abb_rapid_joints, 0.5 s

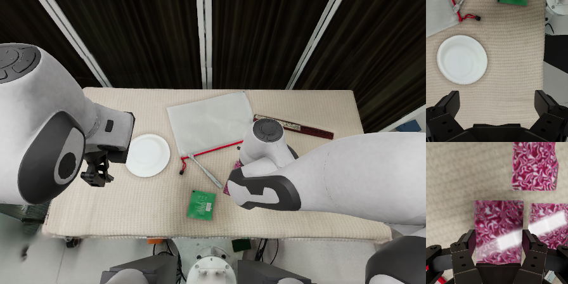R joints 4 13 14 -150 -10 162 90, 405 -104 37, 0 0 -100, -95 31 0, 54. L joints 1 -42 -1 -154 1 112 45, 328 253 312, 1 2 -100, -100 1 -1, 85. Camera 164 26 835, 39 -1 -92, 5 -100 3
T_ROB_R: MoveAbsJ [4.3,12.7,13.8,-149.9,-10.2,161.9,90.2], vmax, fine, tool0;
T_ROB_R: g_MoveTo 54.0;
T_ROB_L: MoveAbsJ [0.7,-41.7,-0.8,-153.6,0.7,112.4,45.2], vmax, fine, tool0;
T_ROB_L: g_MoveTo 85.0;

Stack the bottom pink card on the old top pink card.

T_ROB_R: MoveAbsJ [2.3,9.7,14.4,-154.0,-8.3,163.3,87.3], vmax, fine, tool0;
T_ROB_R: g_MoveTo 50.7;
